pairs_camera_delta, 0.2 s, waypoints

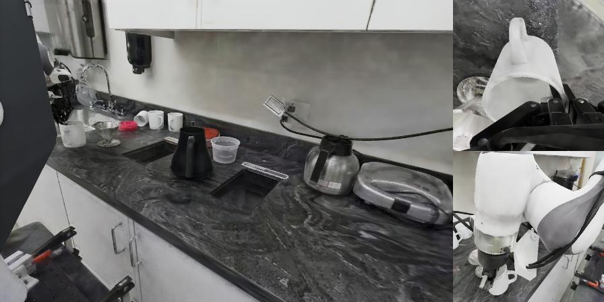R -628 -96 863, -7 78 63, -100 -7 -2, 8. Camera 380, 7 -92 -38

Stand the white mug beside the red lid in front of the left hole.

position x=+49 y=+10 z=-31 rotation rx=+0.4 ry=+6.1 rz=+2.0 grip=-8
